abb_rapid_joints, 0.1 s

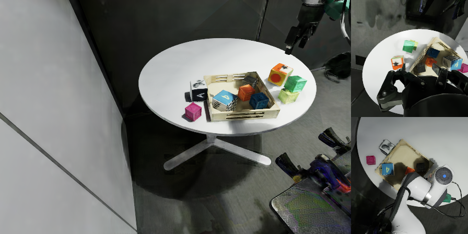R joints -7 15 -8 -121 5 136 -26, 556 -152 224, 0 1 -100, -13 99 1, 88. Camera 139 542 568, 66 -24 -71, -42 -90 -9
MoveAbsJ [-7.4,15.0,-8.4,-121.2,4.7,136.4,-26.0], vmax, fine, tool0;
g_MoveTo 88.2;

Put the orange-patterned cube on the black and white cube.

MoveAbsJ [-12.0,31.7,-7.7,-105.2,7.0,137.1,-34.7], vmax, fine, tool0;
